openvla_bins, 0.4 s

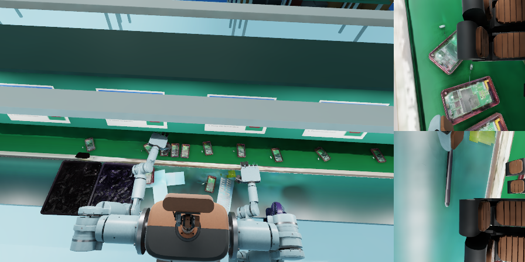R 301 287 1382, 5 58 82, -44 75 -50, 78, tips -75 -63 116, -94 -152 119, -72 -167 115, -14 -82 62, 6 -92 53. L -239 107 1472, -24 63 74, -20 -78 60, 116, tips -78 57 118, -105 186 106, -80 199 102, -12 82 61, 8 92 53. Camera 1338, 3 -57 -82

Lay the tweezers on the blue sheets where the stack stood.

125 135 121 146 119 120 140 128 128 128 128 128 128 128 128 128 128 128 128 128 128 128 128 128 128 128 128 128 208 128 128 128 128 128 128 128 128 128 128 128 128 128 128 128
